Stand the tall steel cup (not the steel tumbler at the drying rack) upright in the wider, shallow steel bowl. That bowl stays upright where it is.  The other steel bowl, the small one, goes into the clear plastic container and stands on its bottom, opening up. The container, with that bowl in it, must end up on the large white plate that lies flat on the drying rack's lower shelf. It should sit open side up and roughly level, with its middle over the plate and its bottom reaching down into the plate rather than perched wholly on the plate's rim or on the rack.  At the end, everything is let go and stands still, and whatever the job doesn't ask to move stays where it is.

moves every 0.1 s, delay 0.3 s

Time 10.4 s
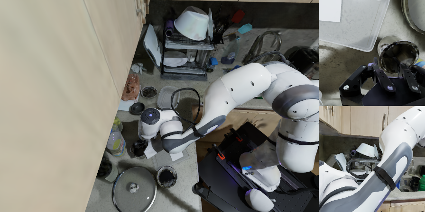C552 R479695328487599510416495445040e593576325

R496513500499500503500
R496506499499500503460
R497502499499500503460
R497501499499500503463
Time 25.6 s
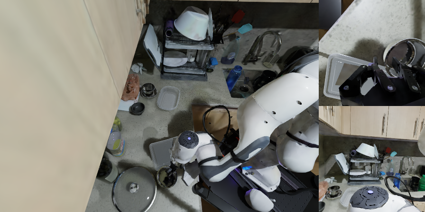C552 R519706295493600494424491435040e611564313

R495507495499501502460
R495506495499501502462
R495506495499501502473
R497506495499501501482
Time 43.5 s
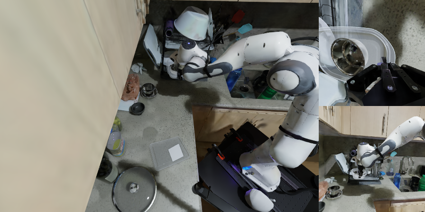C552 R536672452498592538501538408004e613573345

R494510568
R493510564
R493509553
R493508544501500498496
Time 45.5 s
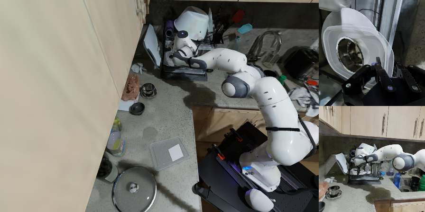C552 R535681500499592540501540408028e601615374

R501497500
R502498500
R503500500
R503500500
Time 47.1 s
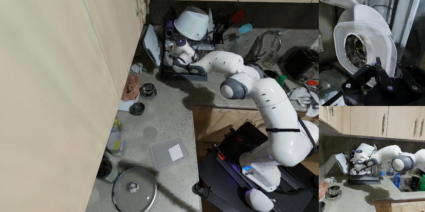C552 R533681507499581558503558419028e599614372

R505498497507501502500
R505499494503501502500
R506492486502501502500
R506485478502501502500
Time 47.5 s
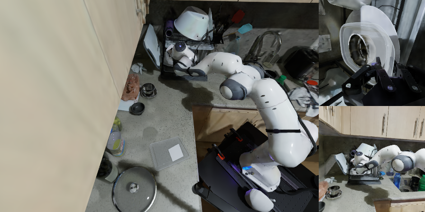C552 R533680510500575566503566425028e598613371

R506479469503502502500
R506477460502502502500
R507478450501502502500
R509481442
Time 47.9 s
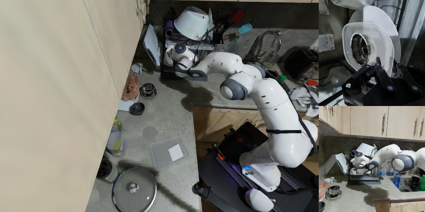C552 R533678508500573569503569427028e598609369

R511484436499501503500
R512487432498501503500
R513491438497500503500
R513495444497500503500
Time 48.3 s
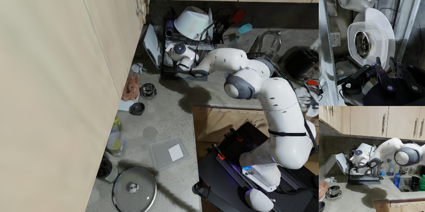C552 R531670499501570571503571430028e597598361

R513499458497500503500
R512503470498500503500
R510506478498500503500
R507506483499500503500
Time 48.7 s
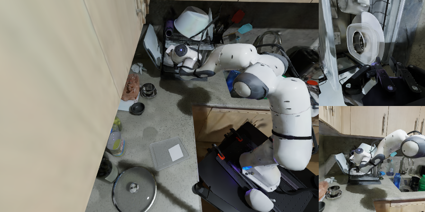C552 R532666487501571571503570429028e598588354

R505506484499500503500
R504505485499500503500
R505505486
R506507488
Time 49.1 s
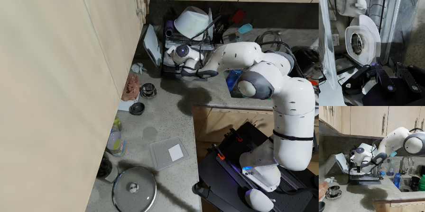C552 R533666485501571570502570429028e600585351

R506509491
R504509495
R501506498
R499503501
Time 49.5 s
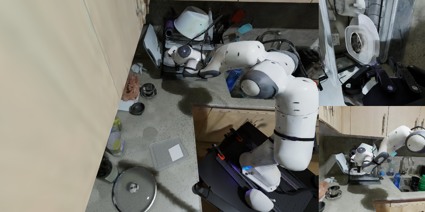C552 R534665482499571570501570429028e601583350

R498500502
R498500502
R498500502
R498500502
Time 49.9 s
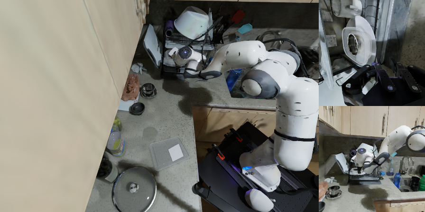C552 R535667481499572569501569428028e601582350

R498500502
R498500502
R498499503
R499499503
R499499503
R499500503
R500501503
R500501502
R500502502
R500502502
R500502502
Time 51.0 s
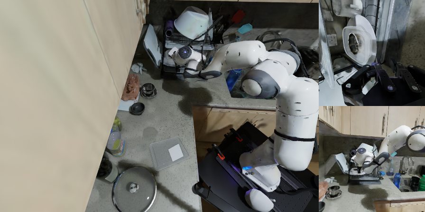C552 R535667481499572569501569428028e601582350

R501501502
hold
hold
hold
hold
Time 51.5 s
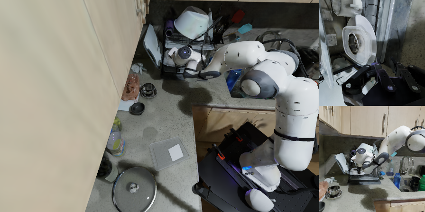C552 R534667481499572569501570428028e601583350

hold
hold
hold
hold
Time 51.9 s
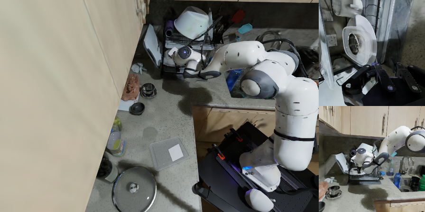C552 R534667481500572569501569428028e601583350

done
